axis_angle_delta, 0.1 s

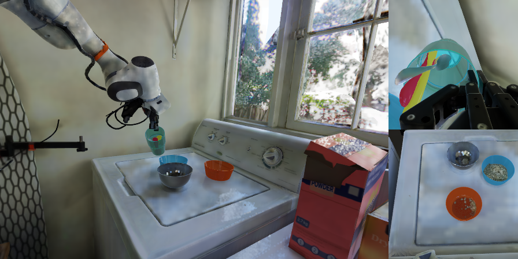R 613 343 170, 39 54 -75, 37 65 66, 4. Camera 252 -489 326, 56 81 -17, 83 -56 6

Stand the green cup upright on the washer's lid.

position: 1.0 1.6 1.0; rotation: -0.75 0.41 0.52 13.1; gripper: 0.0
